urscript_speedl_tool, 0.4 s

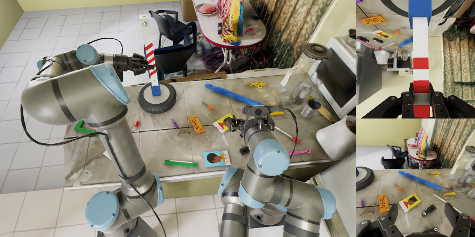R 239 645 438, 10 58 81, 99 -11 -5, 88. L -145 680 775, 95 26 16, -17 1 99, 27. Camera 945, -2 83 56, 100 3 0

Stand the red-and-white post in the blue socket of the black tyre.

speedl(in_tool([0.000, 0.000, 0.000, 0.00, 0.00, 0.00]), a=5) # right
rq_move(0) # right
speedl(in_tool([0.030, 0.000, 0.008, 0.00, 0.00, 0.00]), a=5) # left
rq_move(254) # left
